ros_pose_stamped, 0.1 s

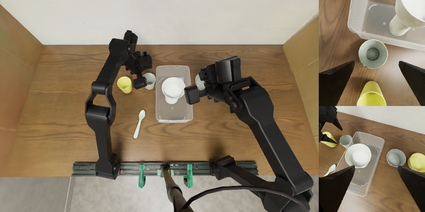R 321 -139 273, 58 19 -80, 33 -95 1, 85. L 447 106 131, 5 -34 -94, -98 -19 1, 86. Camera 62 31 788, 32 -1 -95, 0 -100 0
right_pose: {position: {x: 0.3214, y: -0.1389, z: 0.2731}, orientation: {x: -0.934, y: -0.158, z: -0.316, w: 0.048}}
right_gripper: {position: 0.0845}
left_pose: {position: {x: 0.4474, y: 0.1060, z: 0.1313}, orientation: {x: 0.759, y: -0.627, z: 0.132, w: 0.116}}
left_gripper: {position: 0.0858}

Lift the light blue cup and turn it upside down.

right_pose: {position: {x: 0.3214, y: -0.1387, z: 0.2729}, orientation: {x: -0.934, y: -0.158, z: -0.316, w: 0.049}}
right_gripper: {position: 0.0857}
left_pose: {position: {x: 0.4491, y: 0.1044, z: 0.1266}, orientation: {x: 0.759, y: -0.627, z: 0.133, w: 0.117}}
left_gripper: {position: 0.0860}
